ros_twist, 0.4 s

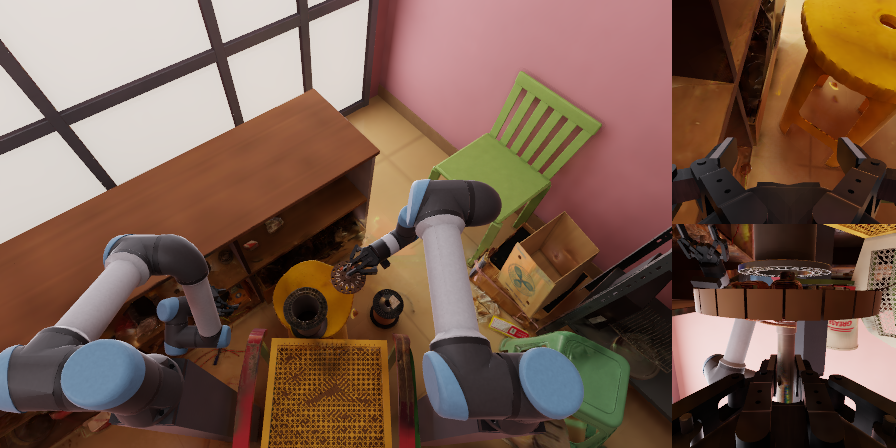R 445 -60 326, -57 82 0, -82 -57 1, 15. L 417 411 81, 41 -52 -74, -72 -69 8, 85. Camera -123 -17 1588, 51 1 -86, 2 -100 0

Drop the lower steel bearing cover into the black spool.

right_twist: {linear: {x: 0.000, y: 0.000, z: 0.000}, angular: {x: 0.00, y: 0.00, z: 0.00}}
right_gripper: {position: 0.000}
left_twist: {linear: {x: 0.202, y: 0.097, z: -0.045}, angular: {x: -0.13, y: -0.23, z: 0.07}}
left_gripper: {position: 0.085}
